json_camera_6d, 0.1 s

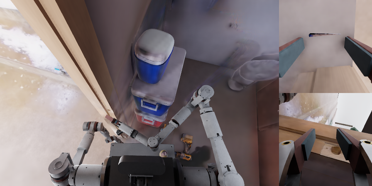R -182 151 866, -81 -38 44, -28 -41 -87, 39. L -234 563 1626, 1 46 89, -91 -37 20, 69. Camera 1716, -2 -46 -89
{"right": {"position": [-0.182, 0.151, 0.866], "rotation": [-0.508, 0.832, -0.223, -0.282, -0.406, -0.869], "gripper": 0.039}, "left": {"position": [-0.234, 0.563, 1.626], "rotation": [-0.424, 0.807, -0.411, -0.906, -0.373, 0.201], "gripper": 0.069}}

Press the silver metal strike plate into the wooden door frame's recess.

{"right": {"position": [-0.183, 0.156, 0.866], "rotation": [-0.499, 0.836, -0.227, -0.283, -0.405, -0.869], "gripper": 0.040}, "left": {"position": [-0.234, 0.565, 1.627], "rotation": [-0.415, 0.808, -0.419, -0.910, -0.361, 0.204], "gripper": 0.070}}
